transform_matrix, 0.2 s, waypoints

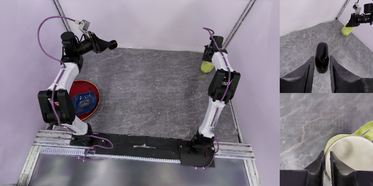R 582 -401 104, 69 -15 -71, -21 -98 0, 8. L 437 214 336, 68 -73 0, -67 -62 41, 22. Camera -191 6 919, 50 3 -87, 7 -100 1
right matrix: 0.692 -0.213 0.689 0.582 -0.149 -0.977 -0.152 -0.401 0.706 0.002 -0.708 0.104; gripper: 0.008
left matrix: 0.296 -0.666 0.684 0.437 0.280 -0.624 -0.729 0.214 0.913 0.407 0.001 0.336; gripper: 0.022

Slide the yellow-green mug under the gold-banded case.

right matrix: 0.697 -0.207 0.686 0.579 -0.151 -0.978 -0.141 -0.361 0.700 -0.005 -0.714 0.134; gripper: 0.000
left matrix: 0.294 -0.662 0.689 0.437 0.285 -0.628 -0.725 0.214 0.912 0.409 0.004 0.335; gripper: 0.000
